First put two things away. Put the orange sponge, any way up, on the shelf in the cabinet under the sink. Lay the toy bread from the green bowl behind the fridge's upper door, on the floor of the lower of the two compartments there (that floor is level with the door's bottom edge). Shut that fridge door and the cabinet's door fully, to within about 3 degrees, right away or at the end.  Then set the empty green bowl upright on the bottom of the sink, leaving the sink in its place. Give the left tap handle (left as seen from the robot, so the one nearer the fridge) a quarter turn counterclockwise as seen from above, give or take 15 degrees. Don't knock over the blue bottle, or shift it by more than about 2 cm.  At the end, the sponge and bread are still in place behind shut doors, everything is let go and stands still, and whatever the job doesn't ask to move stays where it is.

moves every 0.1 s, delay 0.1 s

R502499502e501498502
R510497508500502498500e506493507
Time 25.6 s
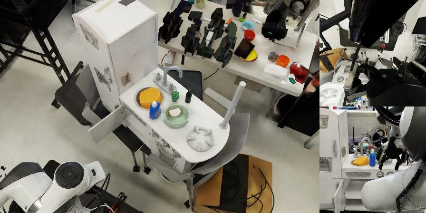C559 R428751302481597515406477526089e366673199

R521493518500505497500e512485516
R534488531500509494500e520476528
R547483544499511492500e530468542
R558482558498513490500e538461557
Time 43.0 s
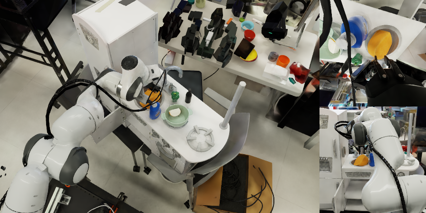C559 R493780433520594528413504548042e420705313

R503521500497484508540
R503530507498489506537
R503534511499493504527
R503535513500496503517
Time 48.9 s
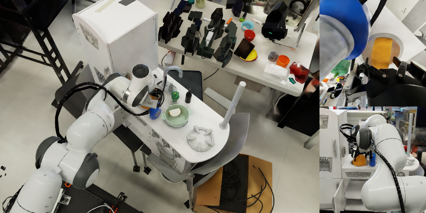C559 R487795434506596528402500521089e425712313

R493500498500497503500
R493500498500498503500
R493500498500498503460
R494500498501498503460
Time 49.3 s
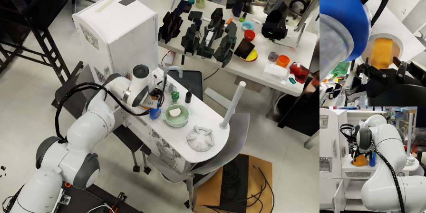C559 R487795434506596528402500520088e426712313

R496499498501499502460
R497499497500499501460
R497499497500500501460
R496500498500500501460
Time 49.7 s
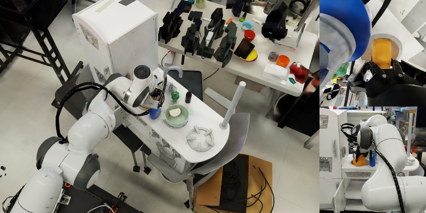C559 R486795434504596529402498519045e426712313

R497500498500500500460
R499500498500500500460
R500500499500500499460
R501500500500500499460
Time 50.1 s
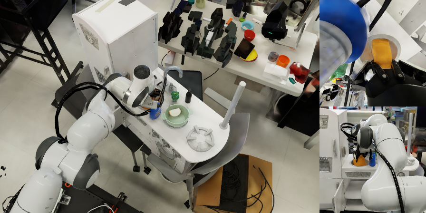C559 R485795434503596529402497518044e426711312

hold
hold
R502500501
R502500501
R502500501
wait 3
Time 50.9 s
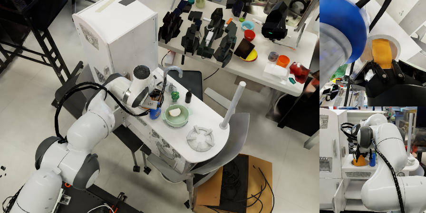C559 R485795434503596529402498518044e426710312

hold
R501494500
R501487500
R500473499
R498461497
R495452495
R492448491
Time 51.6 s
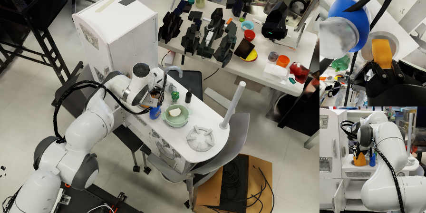C559 R486787435505595531402499518044e425707311

R492462490497500502490
R493479491497501502490
R494493492497501502490
R495502494497501502490
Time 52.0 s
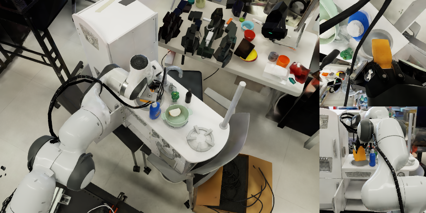C559 R485777434505595531402499517044e424702309

R496503494497501502490
R497500496498501502490
R498498497
R498497498
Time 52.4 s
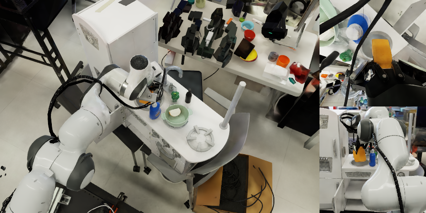C559 R484778432504596529402498518044e424702309

R499497499
R499498500
hold
hold
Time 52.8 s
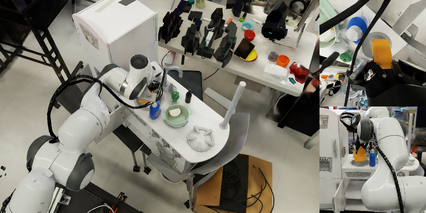C559 R484777432503596529402498518044e424701309

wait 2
R492499493503503499490
R490499491503504498490
R480497481506507497490
R472494471509509495490
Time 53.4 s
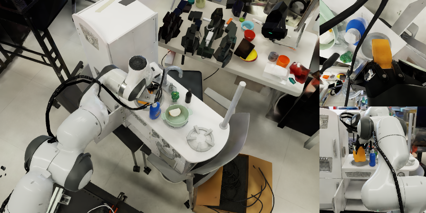C559 R483777431504595530402498521044e423698307

R474495470508508496490
R469494462508509495490
R467493458509511495490
R464493455510512494490
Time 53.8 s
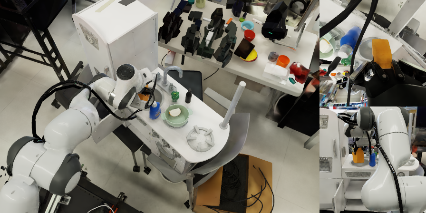C559 R477776426511592537405499530044e417685301

R468494461508509495490
R466493460509509495490
R467492460510510494490
R465492458511511493490
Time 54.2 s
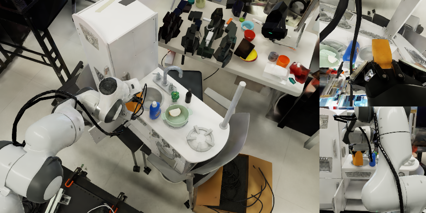C559 R467775415520588544409500542044e408674293

R469493466509508494490
R468502468508508495490
R469511471509509495490
R469519471510510494490
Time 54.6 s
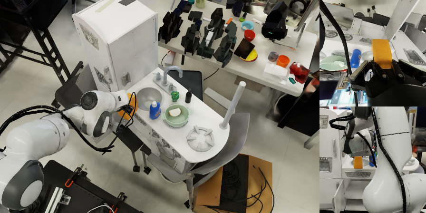C559 R461775406529584547414501552044e399668288

R473530480508508495490
R478538490506505496490
R487544500504504497490
R496536506504502496490
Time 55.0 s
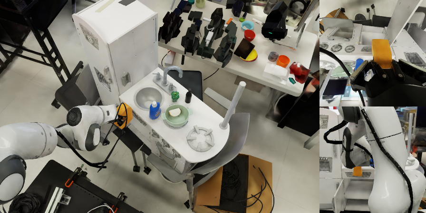C559 R453786397537580547421499562044e388669292

R501537509503502496490
R501539510503502496490
R500544512503502497490
R499536514503501497490
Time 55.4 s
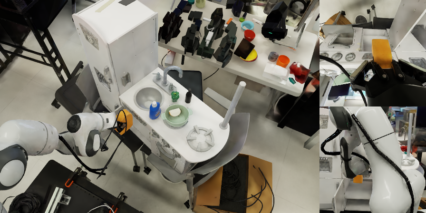C559 R453796396539580546424500565043e385675299

R499539516503501497490
R498542517503502497490
R497547518503502497490
R496540518503501497490
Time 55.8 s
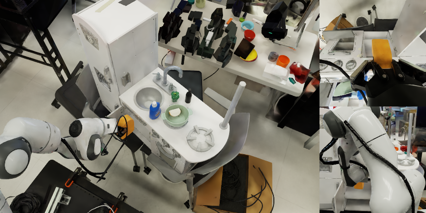C559 R454809395543579543429500570043e382684308

R497543519503500497490
R498545519504501497490
R499549519504501497490
R499542519504500497490
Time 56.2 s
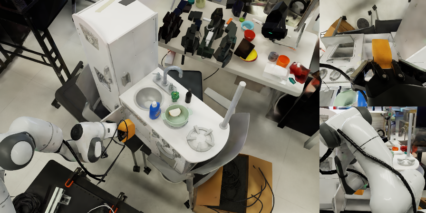C559 R454819395545579542432501573044e379693315

R505540526505499495490
R512537533506499494490
R517538539507499493490
R514532535506498494490
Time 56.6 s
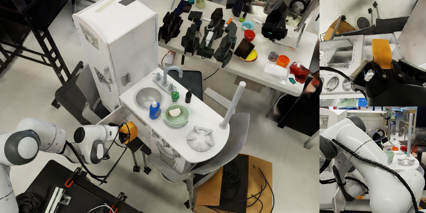C559 R457830399550576542435501576044e377706321

R519527538507497493490
R525522541507496493490
R530520545508496492490
R525517540507496493490
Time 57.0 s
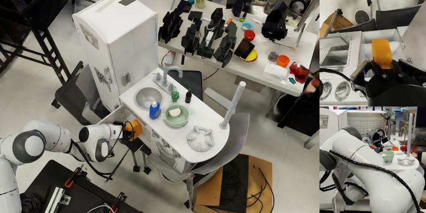C559 R463835405554572544436501576044e377717325

R525519541508496493490
R523520540507496493490
R522520540507495493490
R519521537506495494490
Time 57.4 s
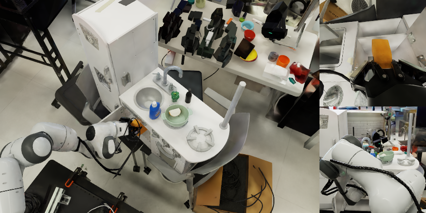C559 R473837415559565548436501577044e380729327

R514520531505496495490
R510520527504496496490
R507520523503496497490
R505520520502496497490
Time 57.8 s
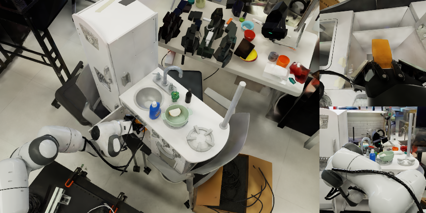C559 R478839421561560552435500576044e383739328

R504519518502497498490
R503518516502497498490
R502518515501497498490
R502518514501497498490
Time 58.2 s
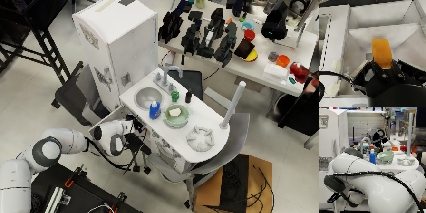C559 R480841423562558553435500576044e384744328

R501517513501497499490
R499516511
R498515509
R497514507500498500533
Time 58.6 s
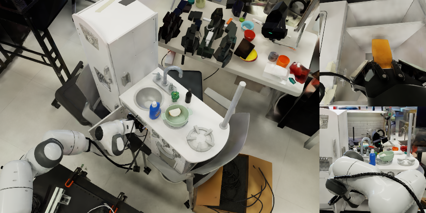C559 R482842425562557554434500576044e385748327

R496513506500498500533
R496513506499498500533
R495513505499497500525
R496511504499498500515
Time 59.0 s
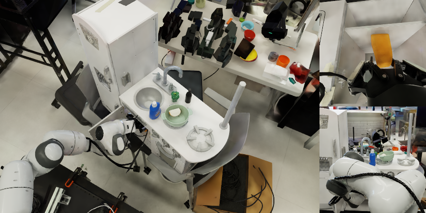C559 R481843426562557554434500575071e385749327

R498508503500498500505
R500505502
hold
hold
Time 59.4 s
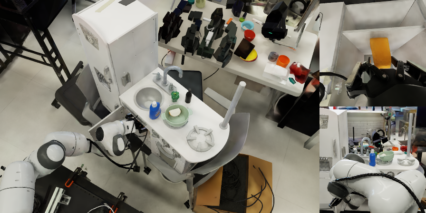C559 R481846426561557555433500574076e386751327

R499498500
R498498500
R498498499
R498498499
R498498499
R498498499
R498498499
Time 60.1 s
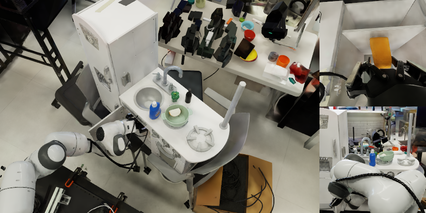C559 R481846427561557555433500574076e387752326

R499498499
R499498499
R500498498
R500499498
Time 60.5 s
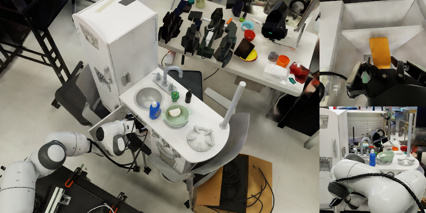C559 R481846427561557556433500574076e386751327

R501499497
R501500497
R501500498
hold
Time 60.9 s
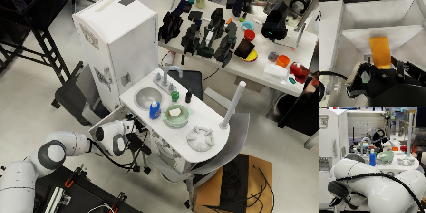C559 R481845427561557555433500574076e386751327

hold
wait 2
R489496491
R478491481
R479492481
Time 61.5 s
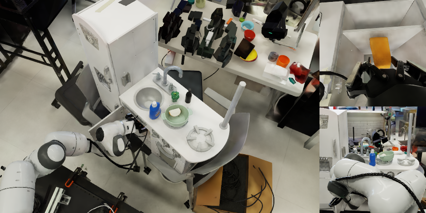C559 R479845425561556556432499574076e385749327

R474486476497501501495
R472481472496501502495
R470476468495502504500
R477480473496502503500
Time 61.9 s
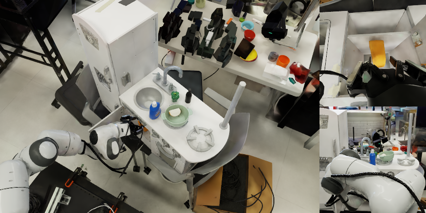C559 R471841420560558556432499574071e378741327

R470473466494501505492
R462467459493501507492
R451460458492504508479
R442454459491508509486
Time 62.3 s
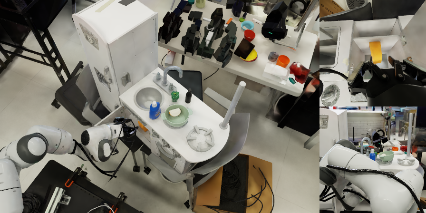C559 R462834412558562553433499574061e370726325

R441458470492511509467
R447463477493513507478
R456467483494515506479
R474475488496513503489
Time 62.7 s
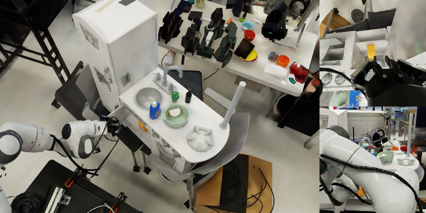C559 R442823407556570544438500579028e357711318

R479476494498514503479
R480476498499516502480
R476473502499518502480
R479474505501515501487
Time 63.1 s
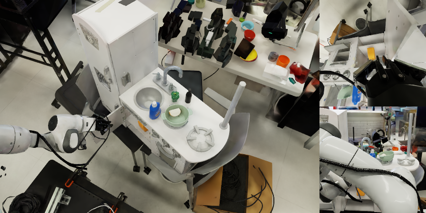C559 R433819404557574536446501584015e345707311

R475477515502517501490
R475481523502520501493
R477483529502521500495
R476489537502524498500
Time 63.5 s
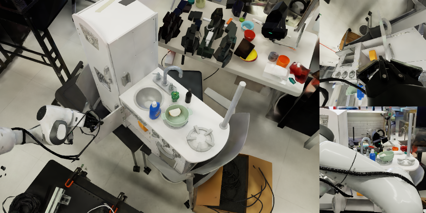C559 R421815405558578523461502592000e336709305

R476495541502526497500
R485497537503521496500
R498511528503519494500
R509525517503519494500
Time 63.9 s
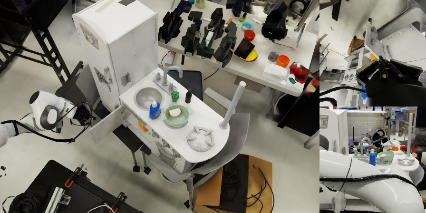C559 R412816411559580511480502598000e333716305

R514521513503515494500
R521518503503509494500
R526513493503505493500
R521505494504503494500
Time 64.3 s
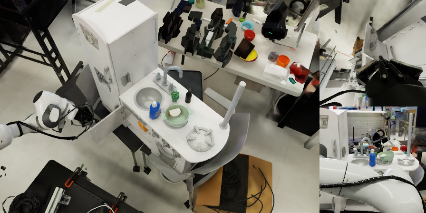C559 R415823410563578505488504599000e333723308

R527499490505499495500
R532495486505495495500
R529493486505495496500
R533491484504493498500
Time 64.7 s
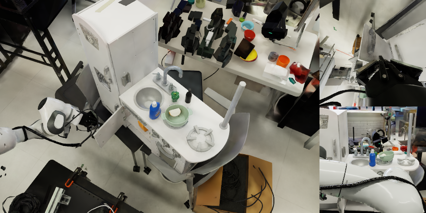C559 R424827404566575508485503599000e333724308

R535489484503491499500
R529488488503493500500
R534488490503493501500
R539488493503491502500
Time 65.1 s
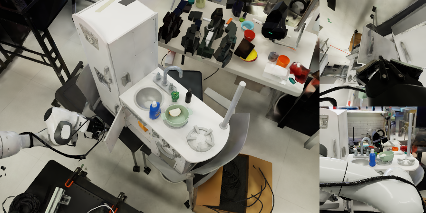C559 R433827398566573515475503597000e335721309

R534489497503493502500
R539489500503492503500
R542488504503491502500
R536489506503492502500
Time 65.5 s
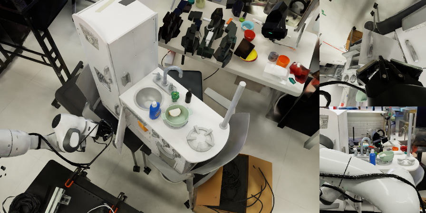C559 R442827396564574521466503594000e342717312

R541489510502492502500
R544489514502491501500
R537489514502492501500
R539489518502492501500
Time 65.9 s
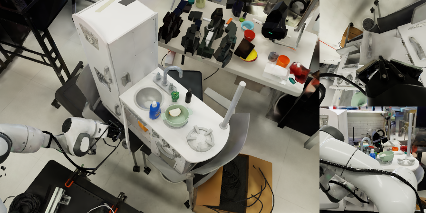C559 R453827396561574527457502590000e354712318

R537490522502492501500
R535491524502492501500
R529492521502494501500
R527493520502495500500
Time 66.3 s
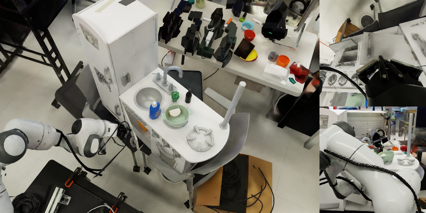C559 R461826398558575532450502586000e367708321

R523493519502496500500
R521494519502496500500
R520495517502497500500
R517495514
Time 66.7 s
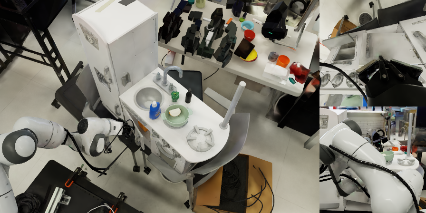C559 R466825402556575536445501584000e375707322

R517495512501499499500
R517496512501498499500
R518496513
R520497513
